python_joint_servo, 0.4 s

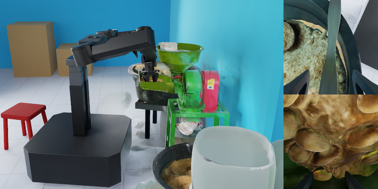R joints -107 13 118 -106 -83 27 74, 356 -42 611, 15 -22 -96, 88 47 3, 37. L joints -63 -76 70 108 98 -60 -70, 239 397 692, 25 -51 -82, -90 -43 0, 54. Camera 488 -1762 1181, -10 93 -34, 99 11 0
right.servo_j([-1.859, 0.228, 2.063, -1.846, -1.454, 0.466, 1.284])
right.gripper.move(0.037)
left.servo_j([-1.099, -1.319, 1.218, 1.881, 1.717, -1.041, -1.225])
left.gripper.move(0.054)

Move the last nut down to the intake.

right.servo_j([-1.846, 0.226, 2.072, -1.839, -1.449, 0.463, 1.285])
right.gripper.move(0.033)
left.gripper.move(0.055)
